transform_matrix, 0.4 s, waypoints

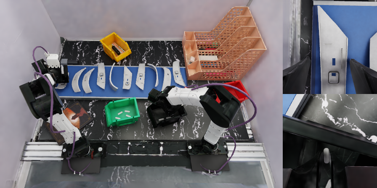R 202 -145 20, 30 -43 -85, -82 -58 0, 10. L 411 482 55, 74 3 -67, 2 -100 -2, 68. Camera -203 36 946, 49 -2 -87, -2 -100 1
right matrix: 0.493 -0.816 0.302 0.202 -0.694 -0.578 -0.429 -0.145 0.525 0.002 -0.851 0.020; gripper: 0.010
left matrix: 0.669 0.015 0.743 0.411 -0.006 -1.000 0.026 0.482 0.744 -0.021 -0.668 0.055; gripper: 0.068

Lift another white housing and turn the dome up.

right matrix: 0.486 -0.817 0.311 0.205 -0.701 -0.577 -0.420 -0.142 0.522 -0.015 -0.853 0.016; gripper: 0.007
left matrix: 0.670 0.006 0.742 0.410 0.000 -1.000 0.008 0.478 0.742 -0.006 -0.670 0.046; gripper: 0.069
